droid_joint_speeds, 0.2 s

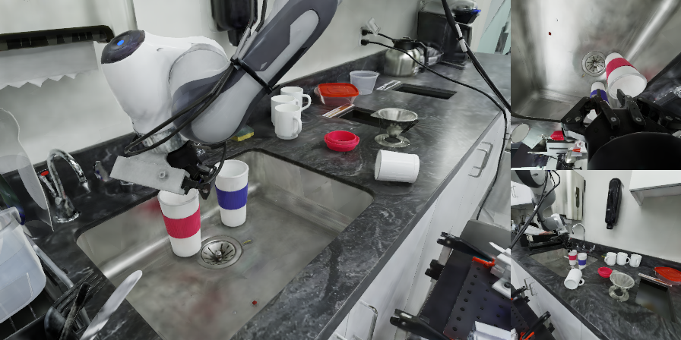R joints 4 39 26 -96 -47 121 124, 632 218 30, 15 -36 -92, 94 33 3, 40. Camera 133 572 410, 59 -65 -49, -75 -66 -2

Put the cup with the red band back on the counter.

[0.01, 0.02, -0.03, -0.01, -0.04, 0.03, 0.02, 0.53]
